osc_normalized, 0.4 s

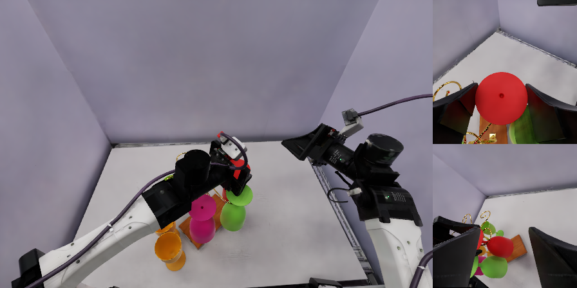R 325 -234 430, 88 47 -10, 34 -76 -56, 78. L 301 -80 363, 61 -77 -17, -79 -61 -5, 74. Camera -51 6 831, 69 -3 -72, -5 -100 0

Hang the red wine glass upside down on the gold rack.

[0.000, 0.000, 0.000, 0.000, 0.000, 0.000, -0.99, 0.078, -0.061, -0.002, -0.002, 0.030, 0.008, -0.58]
